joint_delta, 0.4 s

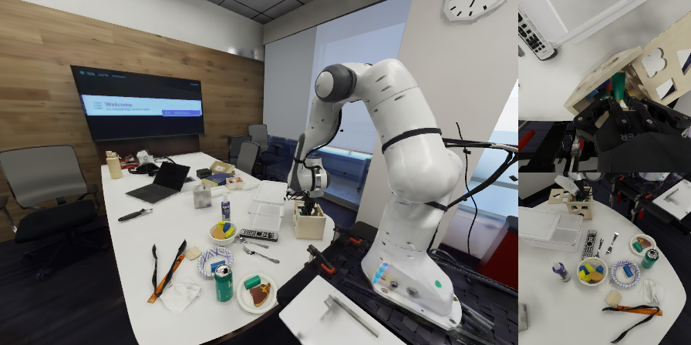R joints -3 34 -14 -142 28 177 127, 410 -195 101, 2 -10 -100, 16 -98 10, 27. Camera -32 574 650, 70 -63 -34, -66 -75 2

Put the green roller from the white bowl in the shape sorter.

R487512515502505518494512
